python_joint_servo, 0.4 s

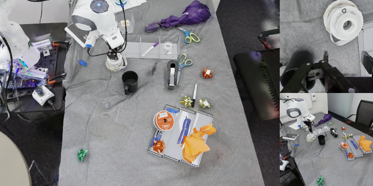R joints -13 8 4 -144 11 159 1, 495 -63 147, 13 7 -99, 34 93 11, 62. Camera 561 -820 1161, 3 46 -89, 100 -6 0
arm.servo_j([-0.219, 0.138, 0.076, -2.507, 0.186, 2.771, 0.019])
arm.gripper.move(0.062)

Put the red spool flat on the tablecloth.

arm.servo_j([-0.402, 0.212, 0.131, -2.422, 0.796, 2.971, -0.218])
